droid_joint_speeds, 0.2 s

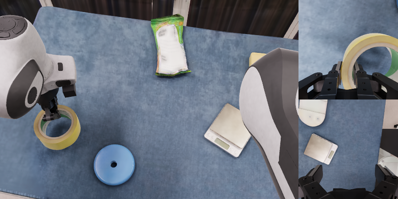R joints 0 -40 0 -154 -1 113 45, 326 -255 291, -3 -1 -100, -100 -1 3, 85. L joints 3 1 -4 -156 1 156 24, 399 249 77, -1 0 -100, -94 -34 0, 18. Camera 70 -52 840, 46 7 -88, 15 -99 0

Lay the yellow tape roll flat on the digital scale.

[0.00, 0.00, 0.00, 0.00, 0.00, 0.00, 0.00, 0.00, 0.01, -0.01, -0.02, 0.00, -0.01, -0.01, -0.01, 1.00]
